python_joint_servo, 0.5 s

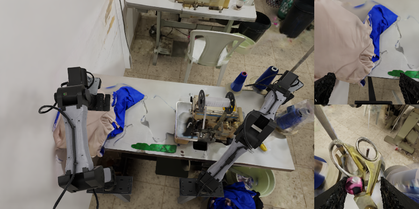R joints -41 130 120 -31 16 13, 440 -658 187, 36 -68 -64, -88 -47 1, 48. L joints 12 77 98 -85 6 10, 271 263 309, 44 -1 -90, 0 -100 1, 94. Camera -138 17 988, 52 -1 -85, 2 -100 3
right.servo_j([-0.708, 2.269, 2.093, -0.545, 0.285, 0.233])
right.gripper.move(0.048)
left.servo_j([0.207, 1.344, 1.715, -1.484, 0.100, 0.174])
left.gripper.move(0.094)

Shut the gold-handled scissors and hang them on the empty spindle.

right.servo_j([-0.720, 2.306, 2.102, -0.509, 0.264, 0.217])
right.gripper.move(0.041)
